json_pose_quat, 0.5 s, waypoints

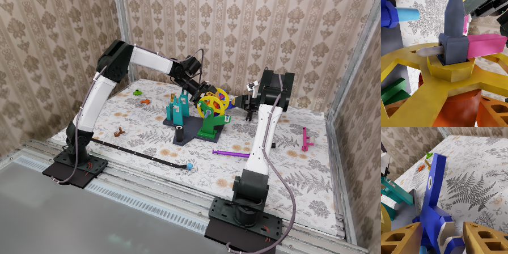R 536 -145 79, 18 96 -23, 79 -28 -54, 39. L 406 -72 130, -6 -87 -49, 10 -49 86, 51. Camera -405 -304 598, 76 31 -58, 38 -92 0
{"right": {"position": [0.536, -0.145, 0.079], "rotation": [0.518, -0.723, -0.304, -0.341], "gripper": 0.039}, "left": {"position": [0.406, -0.072, 0.130], "rotation": [0.503, 0.862, 0.028, -0.050], "gripper": 0.051}}

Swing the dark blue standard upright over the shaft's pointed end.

{"right": {"position": [0.536, -0.147, 0.068], "rotation": [0.505, -0.736, -0.297, -0.339]}, "left": {"position": [0.406, -0.072, 0.129], "gripper": 0.041}}
